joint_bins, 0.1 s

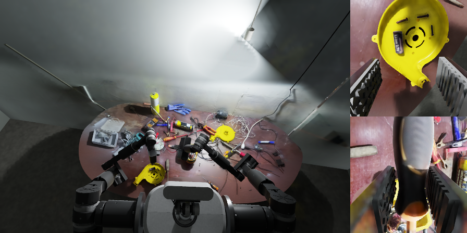R joints -51 91 40 -102 23 96 -24, 459 20 204, 39 34 -86, 92 -16 35, 25. L joints -120 -87 145 -108 -48 125 -4, 378 197 163, -28 0 -96, -92 -30 26, 47. Camera -97 49 1439, 55 0 -83, 3 -100 2

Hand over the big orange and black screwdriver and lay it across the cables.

128 128 128 128 128 128 128 0 123 124 119 134 125 124 146 150
